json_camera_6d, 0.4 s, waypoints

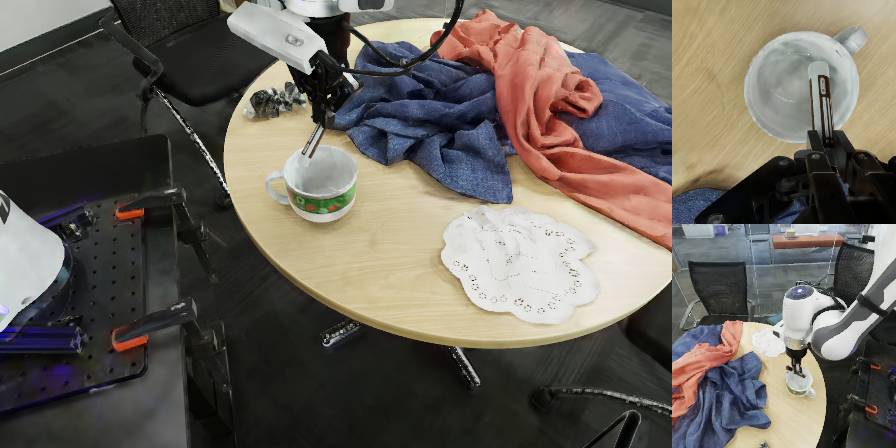R -19 -162 687, 0 64 77, -72 -53 44, 15. Camera 606, -2 -63 -78
{"arm": {"position": [-0.019, -0.162, 0.687], "rotation": [-0.691, 0.560, -0.457, -0.723, -0.532, 0.441], "gripper": 0.015}}

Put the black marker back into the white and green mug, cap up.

{"arm": {"position": [-0.015, -0.130, 0.709], "rotation": [-0.674, 0.581, -0.457, -0.738, -0.510, 0.441], "gripper": 0.000}}
